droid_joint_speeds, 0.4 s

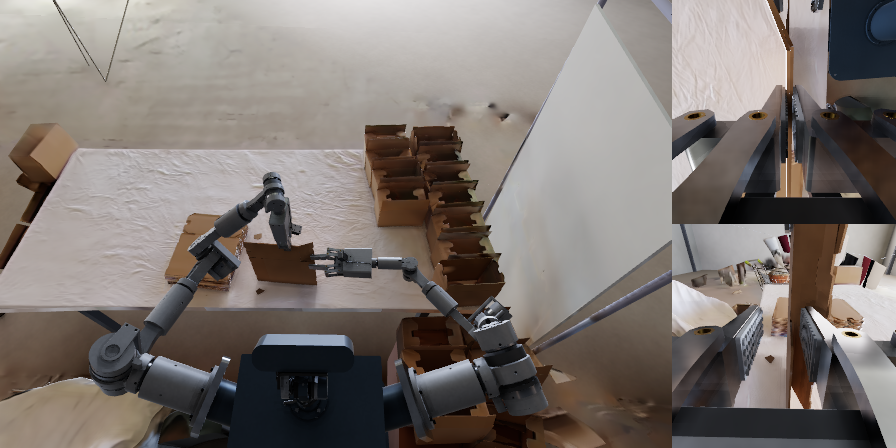R joints -70 83 65 -80 116 49 -92, 435 33 205, 7 99 -11, 100 -7 0, 27. L joints 6 97 -61 -73 -61 125 18, 451 116 281, 0 -1 -100, -100 8 0, 3. Camera -155 -49 1306, 56 1 -83, 1 -100 0

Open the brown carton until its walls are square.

[-0.01, 0.07, 0.02, 0.18, 0.04, 0.08, -0.18, 0.63, 0.00, 0.00, 0.00, 0.00, 0.00, 0.00, 0.00, 1.00]
